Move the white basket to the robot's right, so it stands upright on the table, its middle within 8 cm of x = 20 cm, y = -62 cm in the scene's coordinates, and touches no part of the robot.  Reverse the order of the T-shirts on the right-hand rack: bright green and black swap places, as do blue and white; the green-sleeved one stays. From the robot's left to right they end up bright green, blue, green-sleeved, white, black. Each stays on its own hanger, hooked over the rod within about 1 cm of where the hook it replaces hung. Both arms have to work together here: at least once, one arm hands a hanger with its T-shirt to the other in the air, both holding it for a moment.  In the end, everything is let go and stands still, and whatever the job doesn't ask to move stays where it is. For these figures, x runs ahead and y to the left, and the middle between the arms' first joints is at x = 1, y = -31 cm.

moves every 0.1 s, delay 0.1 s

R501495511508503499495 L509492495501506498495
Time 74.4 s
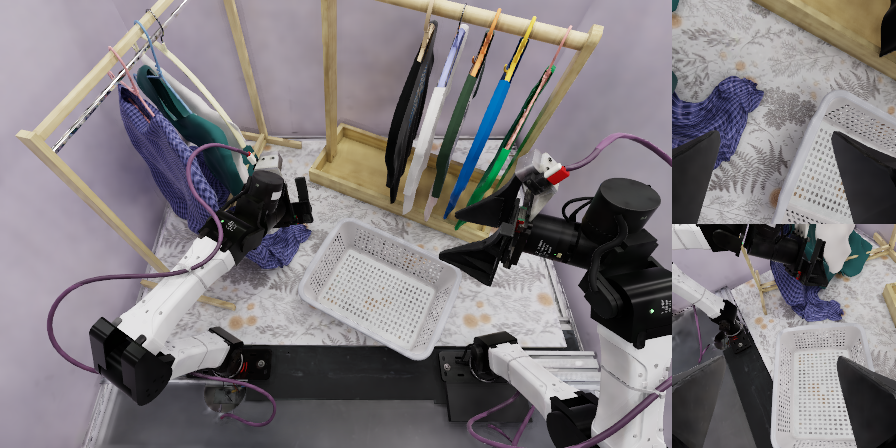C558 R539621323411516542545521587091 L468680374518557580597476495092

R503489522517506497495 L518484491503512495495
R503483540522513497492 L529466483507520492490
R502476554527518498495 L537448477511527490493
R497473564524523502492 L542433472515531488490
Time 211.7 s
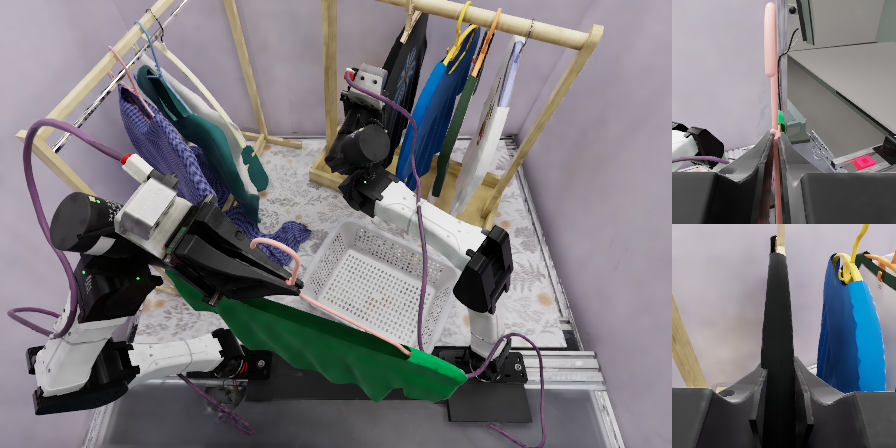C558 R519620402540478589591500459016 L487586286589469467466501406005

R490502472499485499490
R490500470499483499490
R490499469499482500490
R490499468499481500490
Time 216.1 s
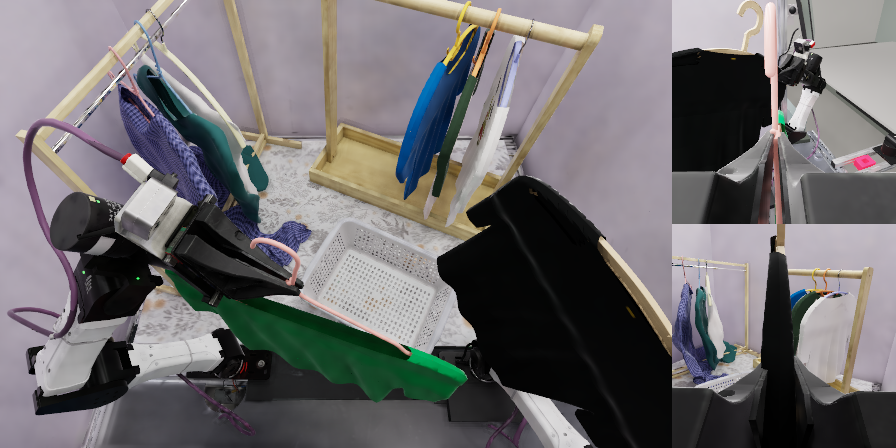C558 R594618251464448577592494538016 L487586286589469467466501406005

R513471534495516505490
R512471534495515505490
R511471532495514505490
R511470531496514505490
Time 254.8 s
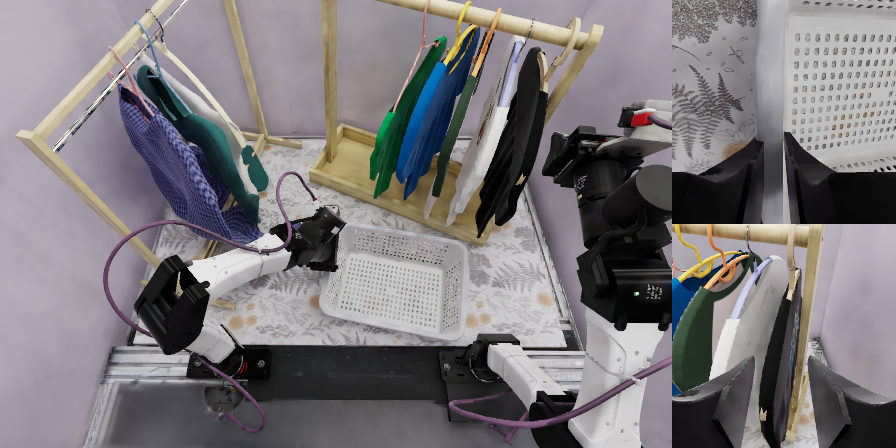C558 R588604356515490598599500485044 L492718354528587541596477482015

R500502501 L534499492499486499490
R500502501 L540499494498489499490
R500502501 L537499495498491499490
R500502501 L540499495499493499490
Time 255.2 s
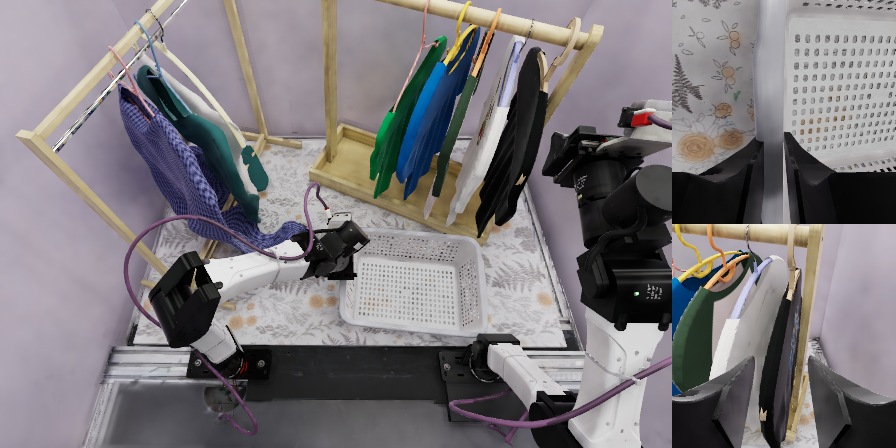C558 R588604356515490598599500485044 L504718349524586544597477492015

R499502501 L542499495498494499490
R499502501 L538499497498495500490
R500502501 L541499498499495500490
R500502501 L538498498499495500490
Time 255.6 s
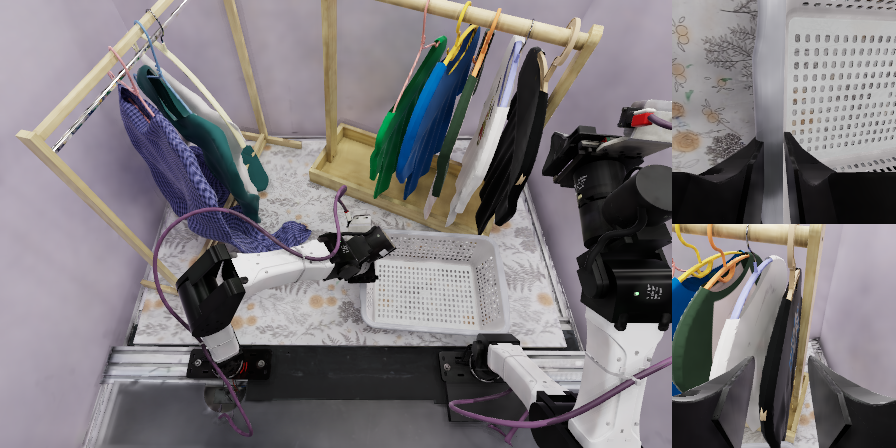C558 R588604356515490598599500485044 L514718347523586545597477494015

L534499498499495500490
L531499499499496500490
L526499499499496500490
L524498500499496500490
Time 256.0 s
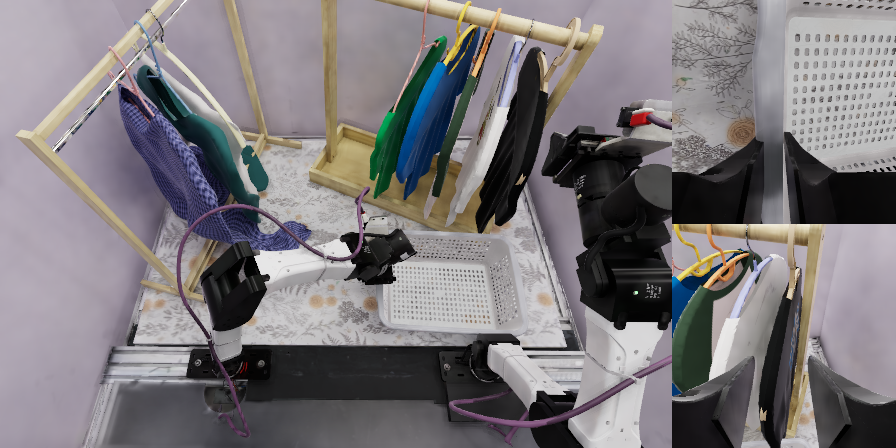C558 R588604356515491598599500485044 L524718346522587545597477496015

L522499500500496500490
L518499500500497500490
L516498500
L515498500
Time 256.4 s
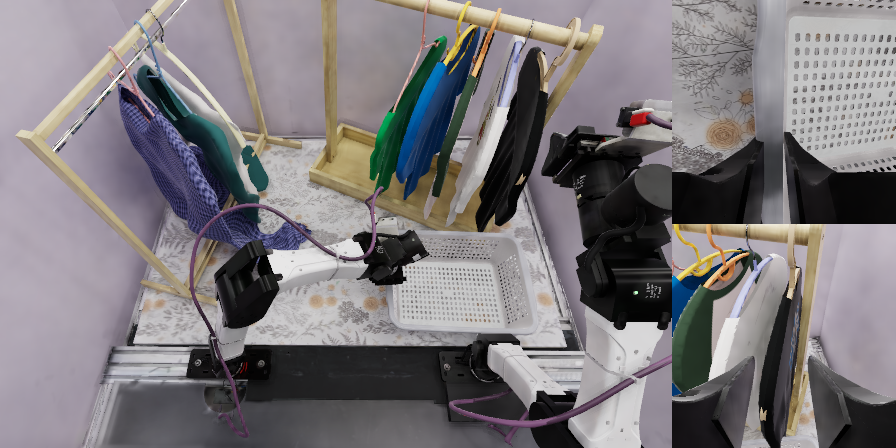C558 R588604356515491598599500485044 L529718346521587545597477498015

L515498501500498499490
L515498501
L514498501
L513498501
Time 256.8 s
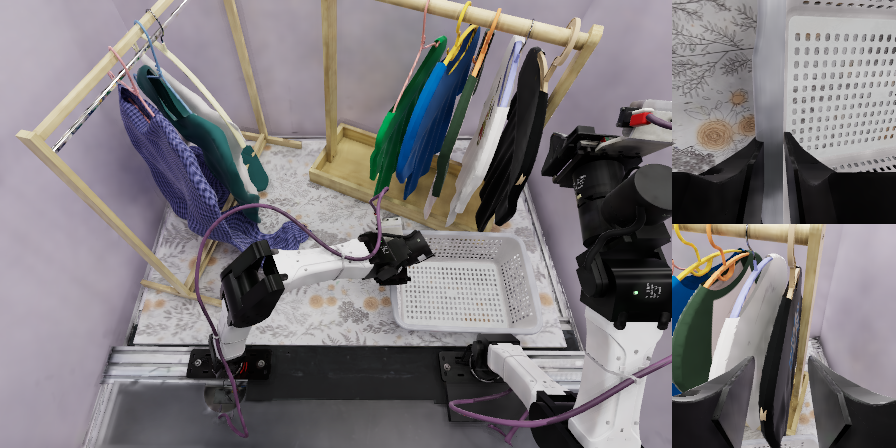C558 R588604356515491598599500485044 L532718346521587545597477498015

L510498500
L508498500
L508498500
L508498501
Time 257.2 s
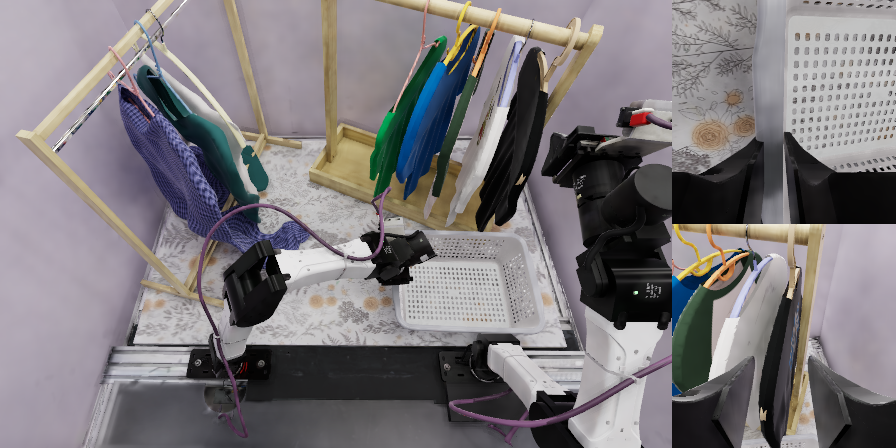C558 R588604356515491598599500485044 L533718346521587544597477498015

L507498501
L506498501
L504498501
L502498501
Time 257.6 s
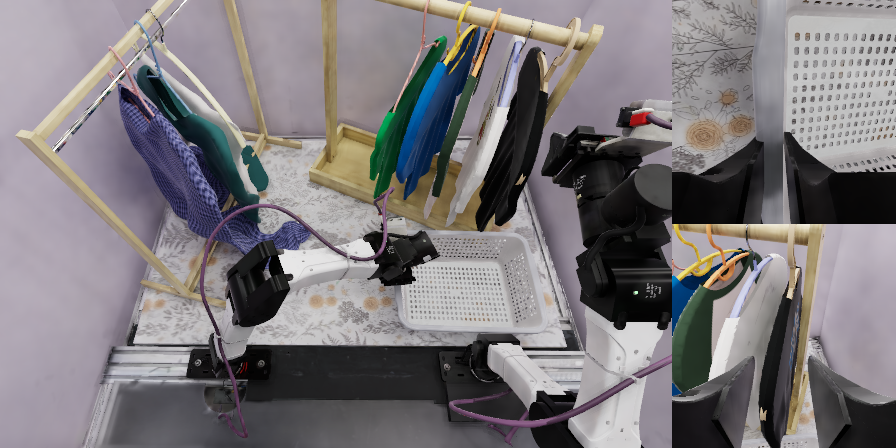C558 R588604356515491598599500485044 L535718346521587544597477499015

L501498501
L500498502
L500498502
L500498502
L500498502
L500498502
L500498501
L500498502
L500499501
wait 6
L500499501501500499531
L500499501501500499531
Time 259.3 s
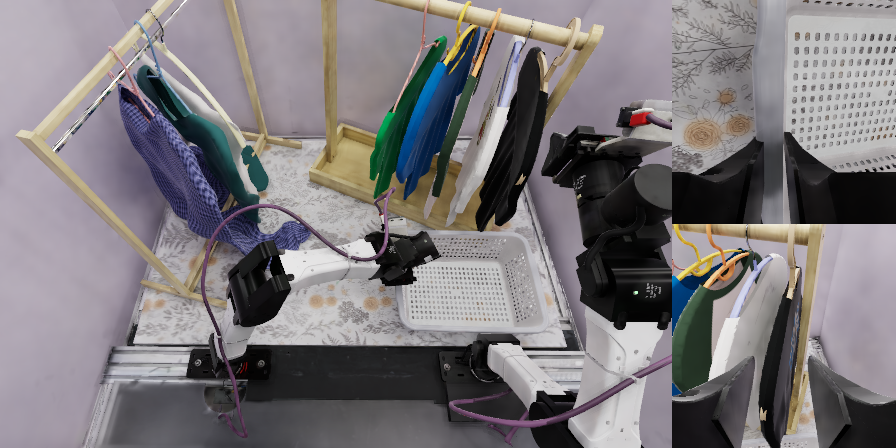C558 R588604356515491598599500485044 L535718345521587544597477499015

L500499501501500499527
hold
hold
L500500498
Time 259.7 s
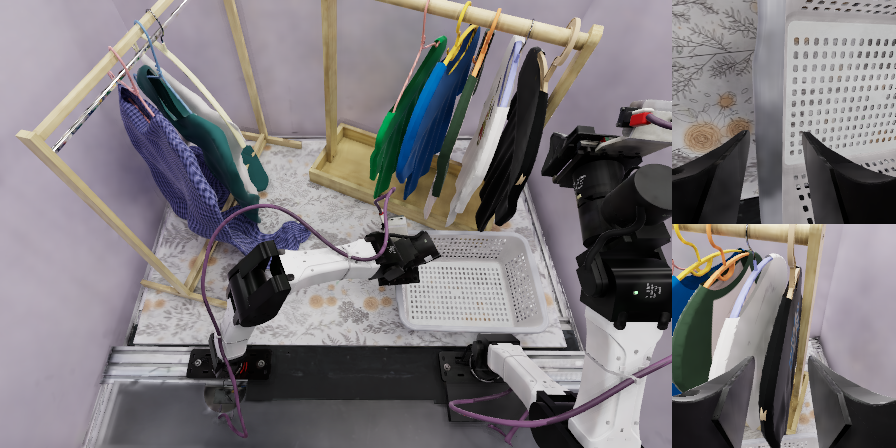C558 R588604356515491598599500485044 L535718346521586546597477500044

L499500497
L494494496498501502500
L488487494497500504500
L485469494497500504500
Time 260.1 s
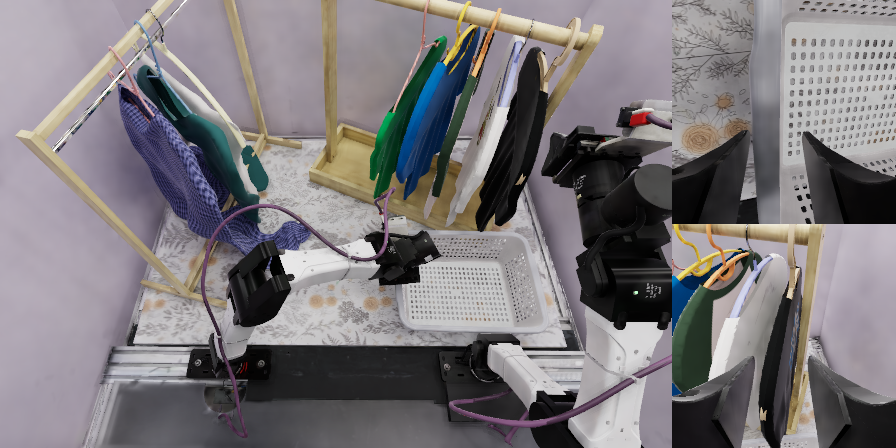C558 R588604356515491598599500485044 L536718346521586546597476500044

L484452494498501503500
L487436496
L486432496
L487443497499501500500
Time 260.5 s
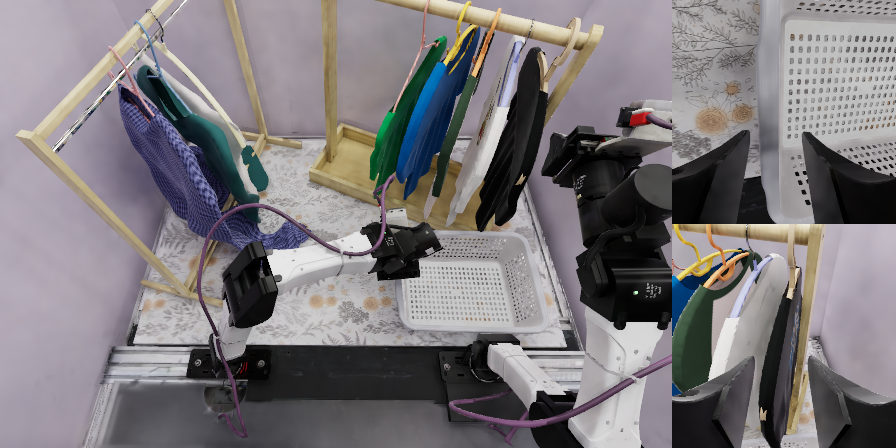C558 R588604356515491598599500485044 L534709346520587546597477500044

L488458498498501501500
L487479498497501503500
L489490499497501504500
L490498499497501504500
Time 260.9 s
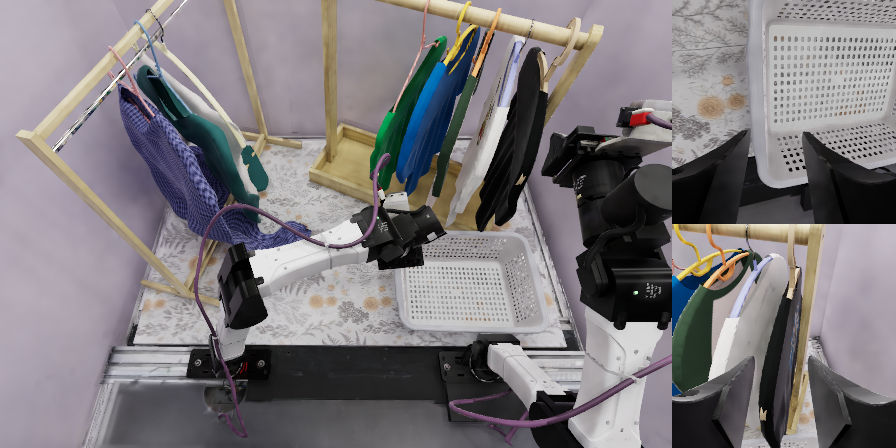C558 R588604356515491598599500485044 L533692345524585547596473499044

L492499499497501503500
L495498500498501502500
L495498500
L497497500
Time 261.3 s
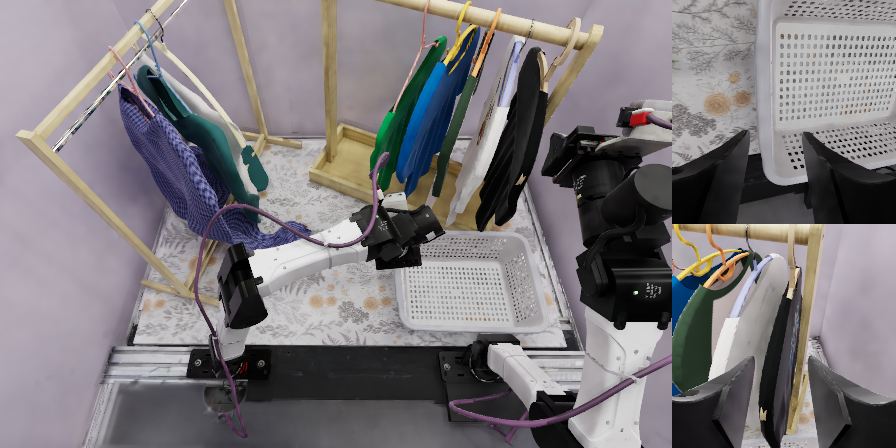C558 R588604356515491598599500485044 L532692345522586546597475500044

L498498500
hold
L500502500
L500503500
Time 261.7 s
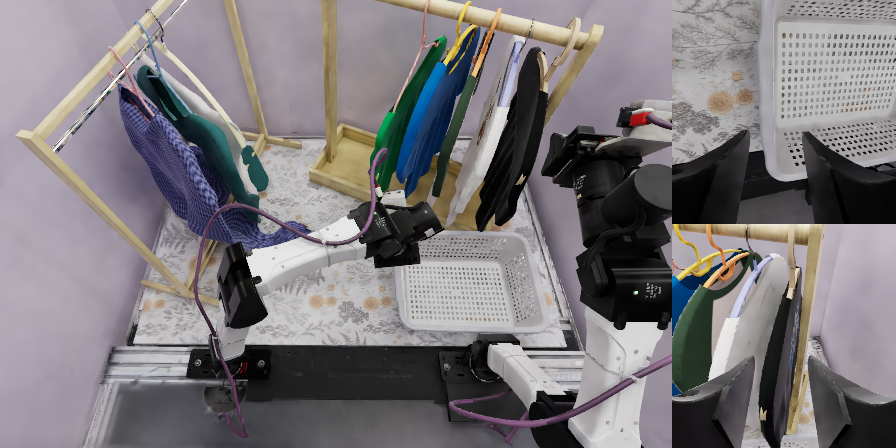C558 R588604356515491599599500485044 L531691345522586545597476499044

L501502500
L501502500
L501502501
L501502501
L501502500
L501502500
L501502500
L501502501
L501502500
L501502500
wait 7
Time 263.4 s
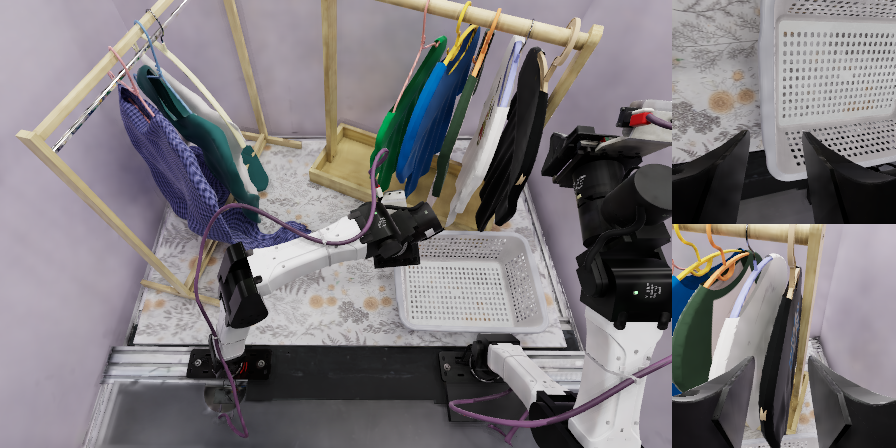C558 R588604356515491599599500485044 L531692345522587545597476499044

hold
hold
hold
hold
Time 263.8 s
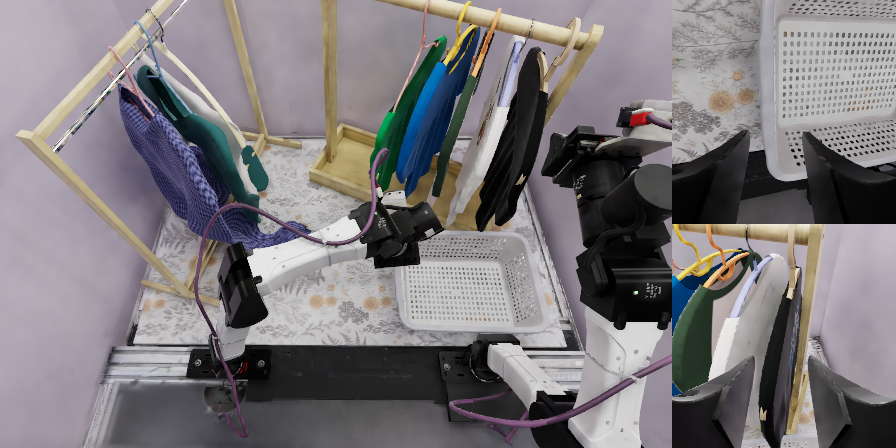C558 R588604356515491599599500485044 L531692345522587545597476499044

hold
hold
hold
hold
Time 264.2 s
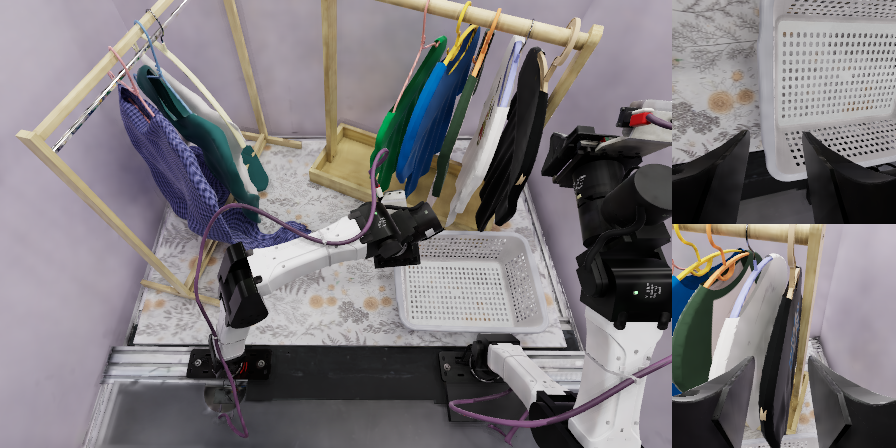C558 R588604356515491599599500485044 L531692345522587545597476499044

hold
hold
hold
hold
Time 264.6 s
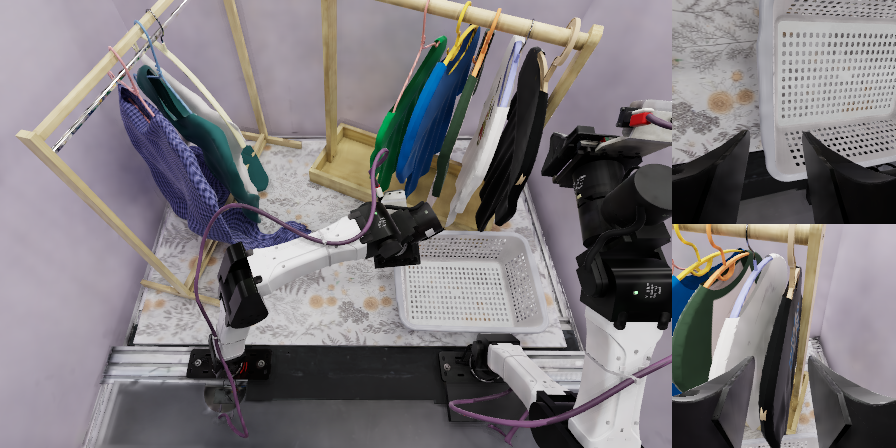C558 R588604356515491599599500485044 L531692345522587545597476499044

done
